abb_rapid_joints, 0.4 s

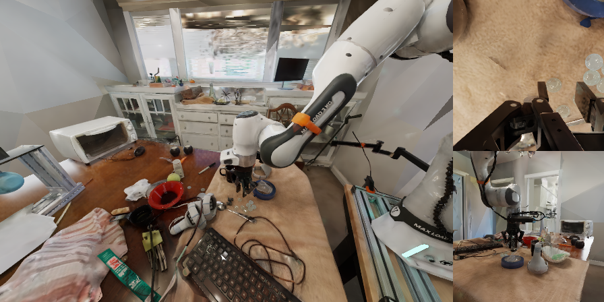R joints -7 24 21 -124 -16 145 -49, 543 145 61, 0 0 -100, -97 26 0, 29. Camera 386 523 518, 45 -73 -52, -85 -53 0
MoveAbsJ [-7.3,24.2,21.5,-124.0,-16.4,145.0,-49.2], vmax, fine, tool0;
g_MoveTo 29.3;

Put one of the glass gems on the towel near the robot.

MoveAbsJ [-4.8,29.8,18.5,-122.3,-19.4,148.9,-46.9], vmax, fine, tool0;
g_MoveTo 29.0;
